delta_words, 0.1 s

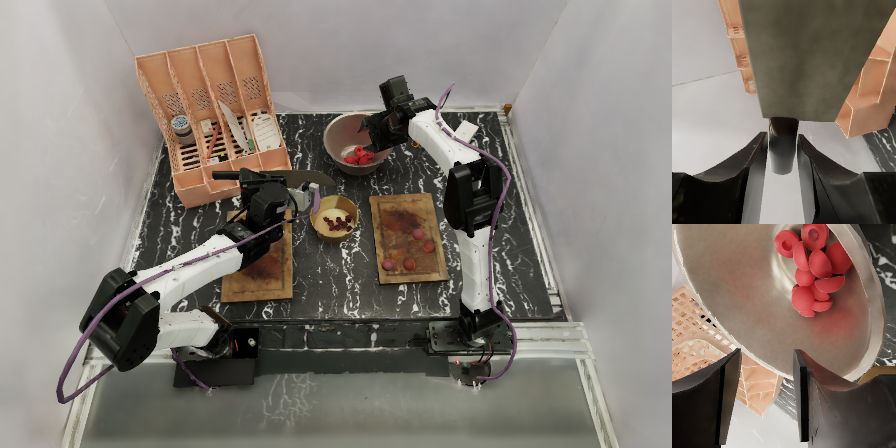R 81 827 726, -23 83 50, 34 55 -76, 41. L -211 739 532, -19 27 94, -2 96 -28, 22. Camera 971, -1 88 48, 100 1 0

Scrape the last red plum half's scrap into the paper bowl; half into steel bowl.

R right 6 up 41 near 30 tipaway 1 tipleft 1 open 1 L left 1 down 4 near 9 tipnear 4 ccw 4 tipright 2 close 22
